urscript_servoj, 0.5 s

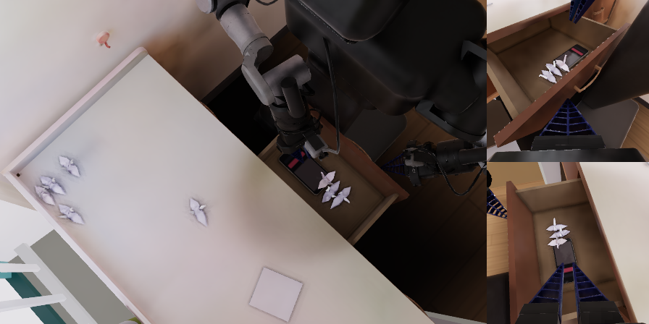R joints -18 -32 66 -123 -20 64 -93, 150 56 -2, 10 57 -81, 98 -19 -1, 19. L joints 40 58 -48 -92 24 -35 107, 6 226 -51, 56 -56 -61, -70 -71 0, 0. Camera 469 136 1250, -15 -15 -98, -70 72 0
servoj([-0.3110, -0.5512, 1.1590, -2.1533, -0.3482, 1.1148, -1.6241]) # right
rq_move(208) # right
servoj([0.6895, 1.0099, -0.8364, -1.6017, 0.4235, -0.6175, 1.8729]) # left
rq_move(255) # left

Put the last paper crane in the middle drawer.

servoj([-0.2684, -0.6457, 0.9823, -2.2977, -0.3568, 1.1937, -1.4814]) # right
rq_move(206) # right
